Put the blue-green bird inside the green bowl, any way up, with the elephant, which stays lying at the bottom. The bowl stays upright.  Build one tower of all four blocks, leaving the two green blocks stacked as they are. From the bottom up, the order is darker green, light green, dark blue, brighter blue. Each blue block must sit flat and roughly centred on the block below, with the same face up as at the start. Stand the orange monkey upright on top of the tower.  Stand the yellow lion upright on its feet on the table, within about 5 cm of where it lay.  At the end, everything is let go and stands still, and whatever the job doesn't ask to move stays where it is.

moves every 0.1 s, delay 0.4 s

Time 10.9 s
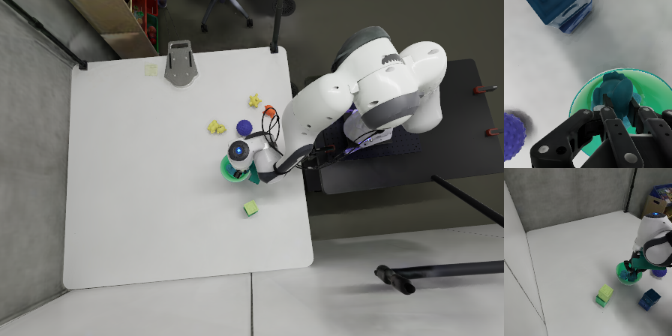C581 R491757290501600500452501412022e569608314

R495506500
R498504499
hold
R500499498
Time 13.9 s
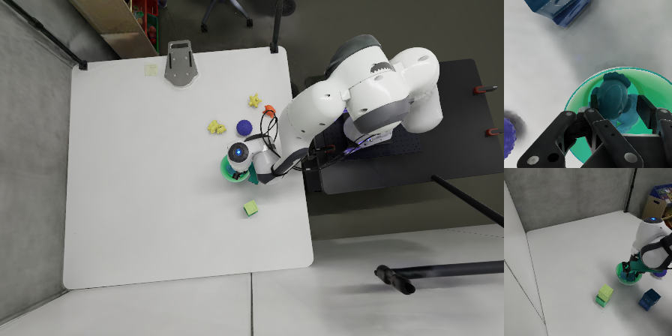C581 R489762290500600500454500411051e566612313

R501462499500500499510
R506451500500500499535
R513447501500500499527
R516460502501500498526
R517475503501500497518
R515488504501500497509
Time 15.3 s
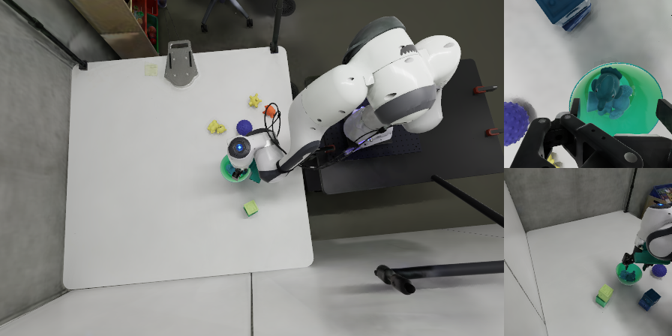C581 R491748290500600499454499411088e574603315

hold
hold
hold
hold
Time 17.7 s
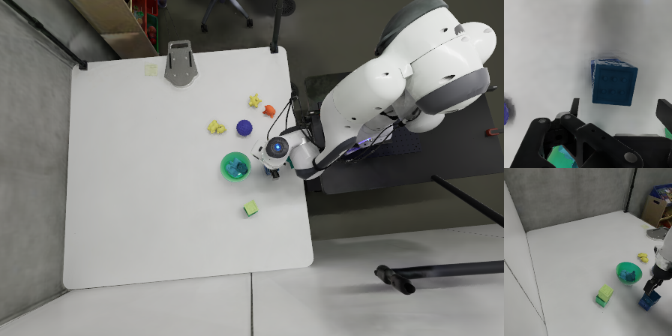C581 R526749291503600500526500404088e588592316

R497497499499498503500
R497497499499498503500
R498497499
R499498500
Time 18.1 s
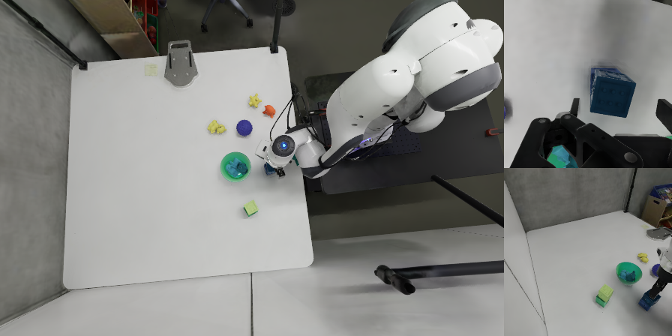C581 R528748292503600500531499405088e590591317

hold
hold
hold
hold
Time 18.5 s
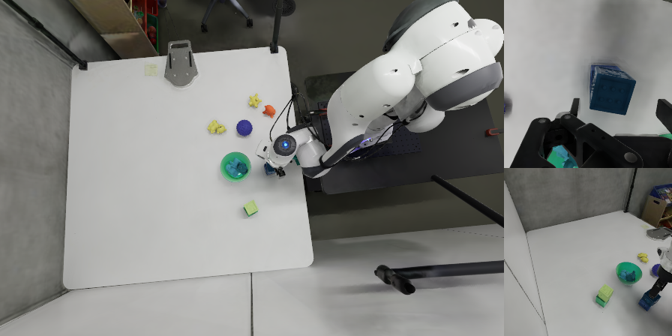C581 R527747291500600499532499405088e590591317

hold
hold
hold
hold
hold
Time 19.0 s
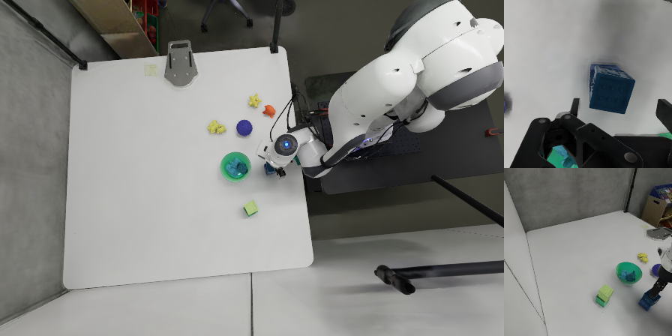C581 R527747291500600499532499405088e591590317

R497511498500507500500
R495521497500513500500
R495522496500514500500
R495527496500514499500
R495528495500513499500
R493525495500512499500
R494523495500509499500
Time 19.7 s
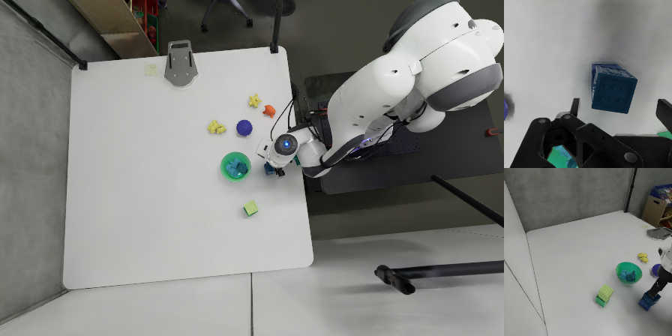C581 R527749292499600500526500403088e589591316

R494520495500506499500
R495518495500505499500
R496517496500504500500
R496517496500504500500
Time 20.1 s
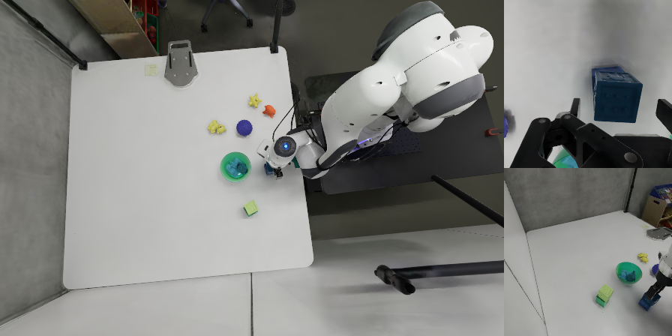C581 R527755292500600500517500402088e585594314

R497517496500504500500
R496516496500503499500
R496513495500503499500
R495510495500503499500
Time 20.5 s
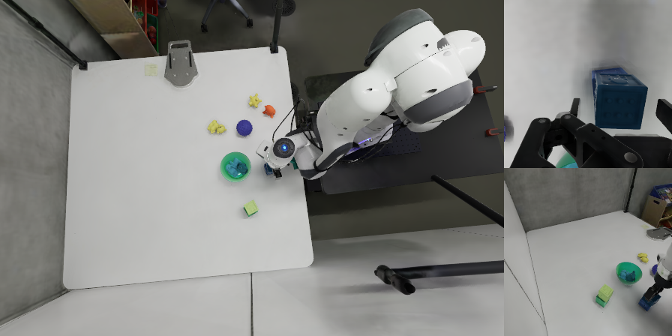C581 R527758292500600500516500401088e583597313

R495508495499503500500
R496507495499503500500
R496507496499503500500
R497507496500503499500
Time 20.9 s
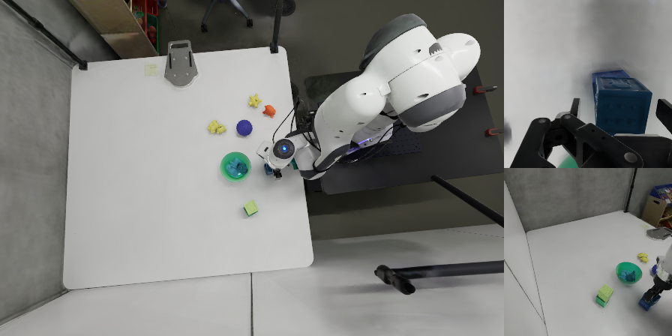C581 R527760292500600500516500401088e581598312

R497506496
R498505496
R500503497
R501501498
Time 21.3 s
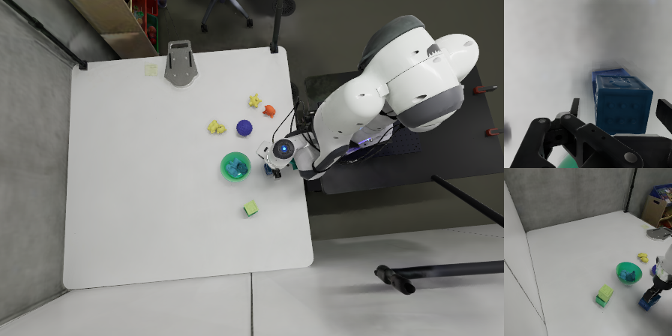C581 R526761292499600500515500401088e580599311

hold
R501498500
R501498500
R501498500
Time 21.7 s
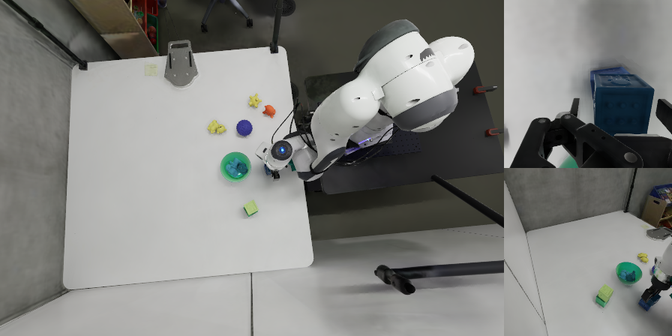C581 R526762291500600500514500401088e579600311

R501498500
R501498501
R501498501
R501498501
R501498501
R501498501
R501498500500500500460
R500498500500500500460
R500498501500500500460
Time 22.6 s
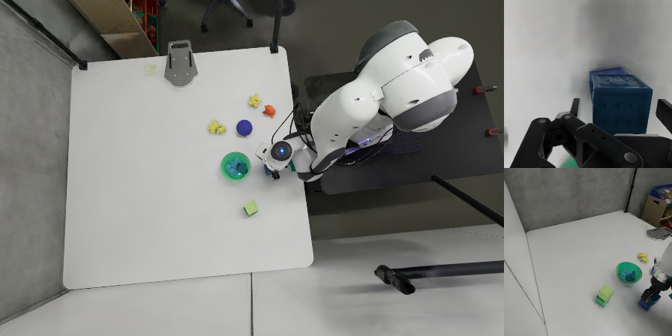C581 R526762291500600500514500401088e579600311

R501499501500500500460
R501499501500500500460
R501500501500500500460
R501501501500500500460
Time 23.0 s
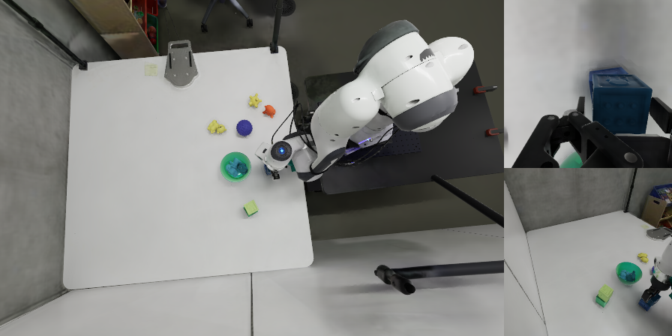C581 R526762291500600500514500401068e579600311

R501502501500500500460
R501502501500500500460
R501501501500500500460
R501501501
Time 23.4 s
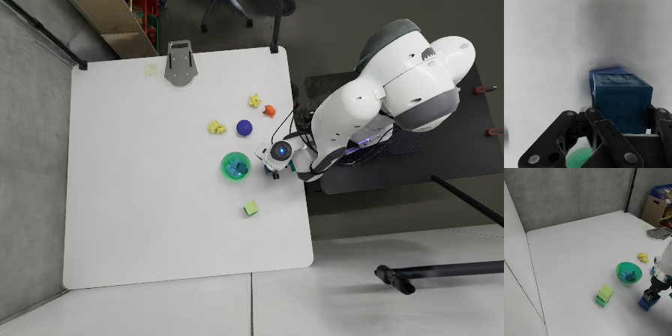C581 R526761291500600500514500401048e579600311

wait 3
R501493501
R501485501
R498467497500496500490
R496449493500492500490
R490443482500489501490
R486443474500487501490
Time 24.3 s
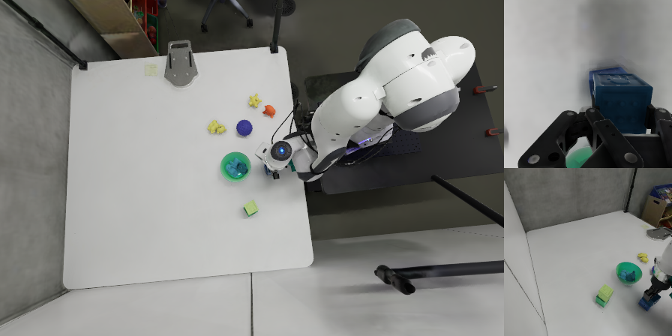C581 R526761291501600500514500401048e581598311

R482455466500487501490
R478468461500487501490
R475479459501487500490
R472488458501488500490
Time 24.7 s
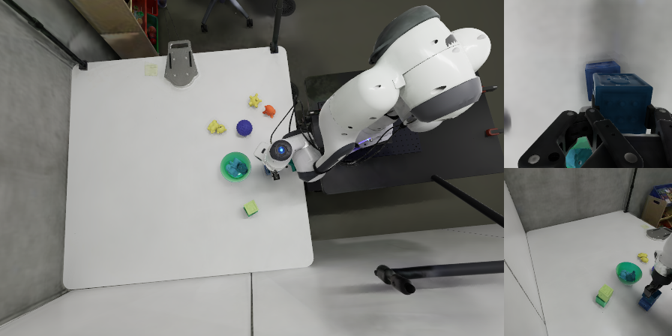C581 R524749287501600500520500402048e587594313

R470494456501489500490
R468498455501489500490
R467502454502489500490
R466503454502489500490
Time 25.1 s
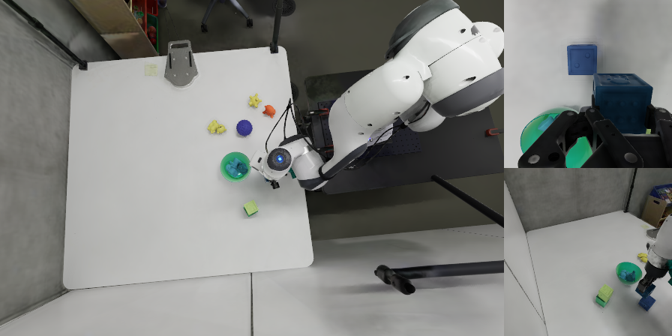C581 R519740276500600499529499404048e591591313

R465503454502489500490
R465503453501489500490
R465503455501489500490
R468504459502490500490
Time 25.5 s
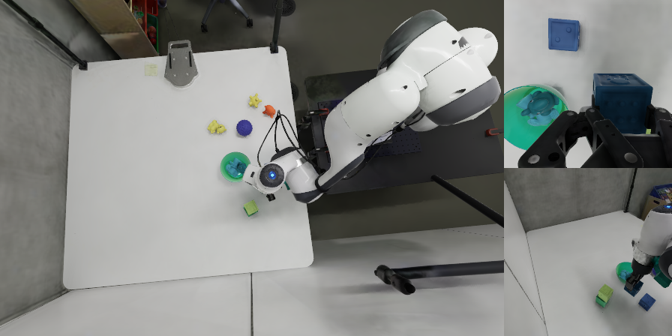C581 R513738263500600499537499407048e588594309

R472508467502491500490
R475511473502491500490
R479516480502493500490
R482517485501495500490
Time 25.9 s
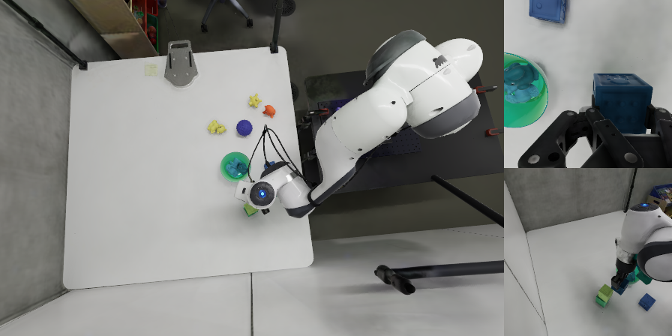C581 R506738251500600498544498410048e583600304

R485515489501496500490
R487513492501496501490
R489512493501497501490
R490511494501497501490
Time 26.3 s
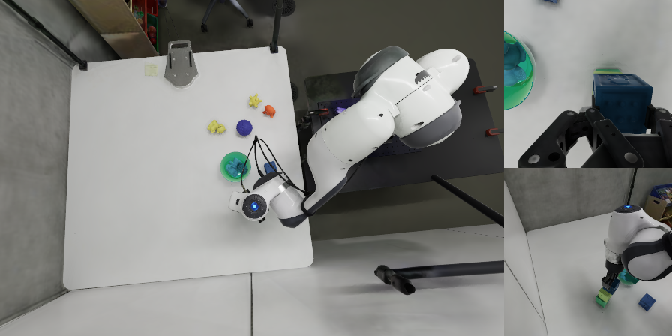C581 R502741245501600499548499413048e579604301

R490511495501497501490
R489511495501497502490
R489510495501497502490
R489507495500497502490
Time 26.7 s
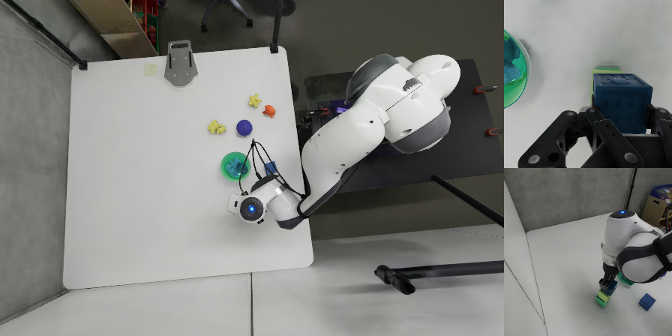C581 R501744244502600499549498413048e577607299

R489505495500497502490
R488503495500497503490
R488502495500497503490
R489502495500497503490
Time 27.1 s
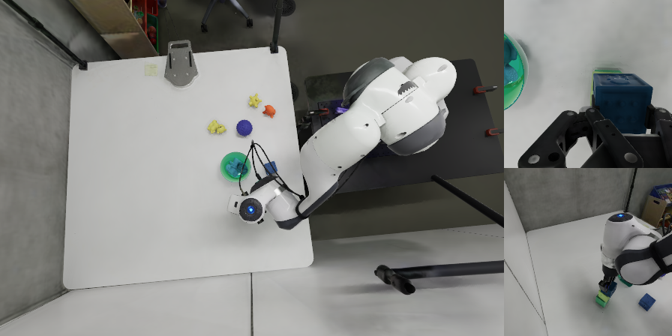C581 R501747244503600500549499413048e576608299

R489502495500497503490
R491502496
R493502497
R496502498
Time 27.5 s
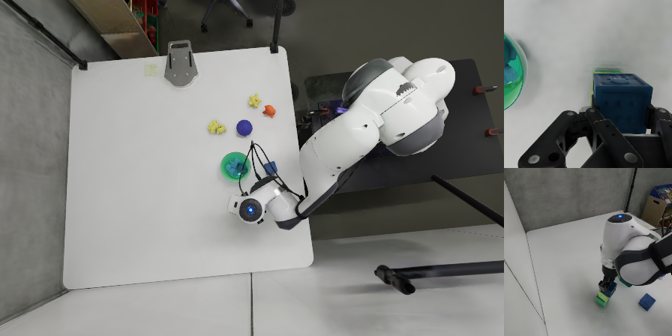C581 R501747244502600500550499413048e575609298

R498501499
hold
hold
R501499501
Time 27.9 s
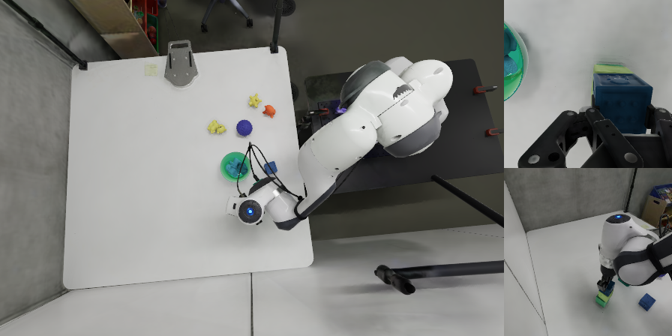C581 R499747243500600500551500414048e575610298

R501499502
R501499502
R501499502
R501499501
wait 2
R502500501
R503501501
R503503501
R503504501
R502504501500501500528
R502504501500501500528
R501503501500501500528
R502503501500501500522
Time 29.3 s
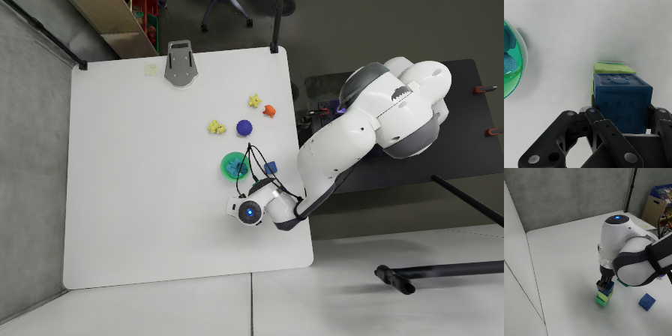C581 R499748242500600500552500414048e575611298

R502503501500501500513
R502503500500501500505
R502503500
R501502500
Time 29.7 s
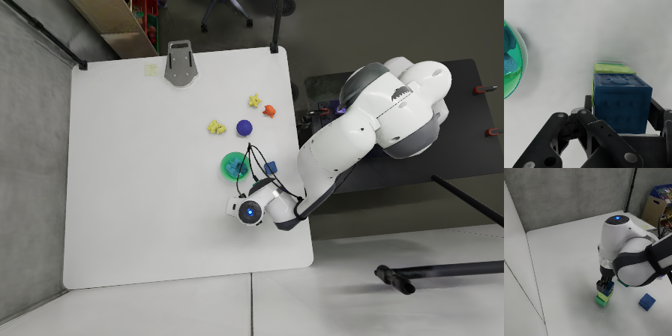C581 R499748242500600500552500414071e575611298

hold
hold
hold
hold
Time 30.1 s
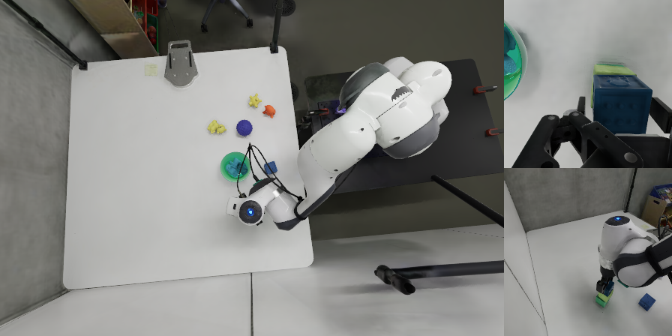C581 R499748243500600500552500414076e575611297

hold
R500483500500500500511
R500467501500500500511
R503454507500500500510
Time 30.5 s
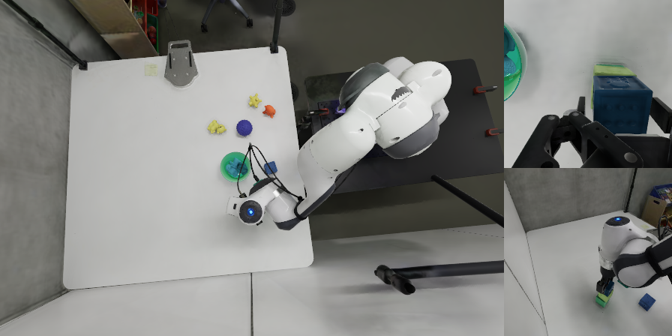C581 R499749243500600500551500414076e575611297

R509446514
R517439526
R523436534501500497500
R521451530501499497500
